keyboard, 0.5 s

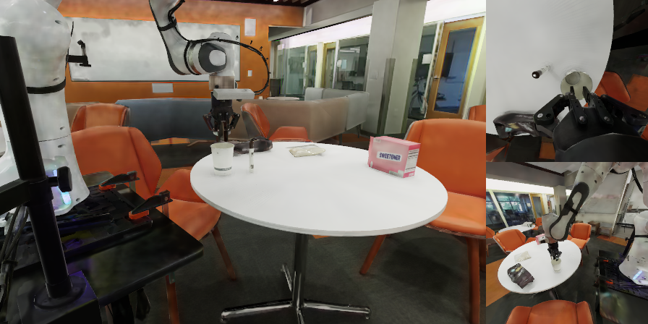R -75 231 1010, -1 100 -2, -89 -1 -46, 27. Camera 366, 0 30 95, 100 0 0

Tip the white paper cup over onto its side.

> d20 f15 s44 z11
